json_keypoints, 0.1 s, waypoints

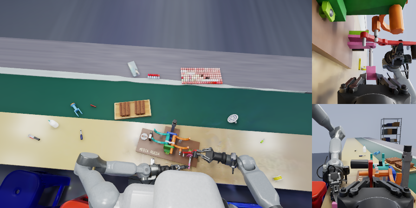R 306 -186 152, 16 97 -17, 99 -17 0, 9. L 223 -166 74, 19 -98 -1, 1 -1 100, 23. Camera 69 37 1256, 44 2 -90, 8 -100 1
{"right": {"points": [286.2, -303.1, 171.7, 291.6, -184.0, 151.6, 320.0, -188.8, 151.5]}, "left": {"points": [199.1, -48.6, 75.5, 222.8, -166.4, 96.1, 222.2, -166.1, 52.7]}}

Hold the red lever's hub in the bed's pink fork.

{"right": {"points": [286.4, -303.2, 171.0, 296.5, -184.9, 151.1, 316.2, -188.3, 151.0]}, "left": {"points": [197.9, -49.6, 74.8, 222.3, -167.1, 84.3, 222.0, -167.1, 64.3]}}
